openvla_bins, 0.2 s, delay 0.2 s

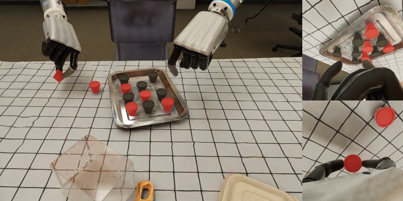R -245 -73 586, -14 91 38, 61 38 -69, 29, tips 1 96 117, -10 124 143, -23 81 103, -33 82 79, -50 83 72. L 68 -77 521, -54 42 73, -51 53 -68, 34, tips 16 91 120, 37 119 141, 35 78 87, 45 82 71, 57 85 57. Camera 362, 1 -79 -62

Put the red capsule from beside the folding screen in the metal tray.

164 126 128 148 125 99 23 128 128 128 128 128 128 128 128 128 128 128 128 128 128 128 158 122 126 127 128 128 99 128 128 128 128 128 128 128 128 128 128 128 128 128 128 128
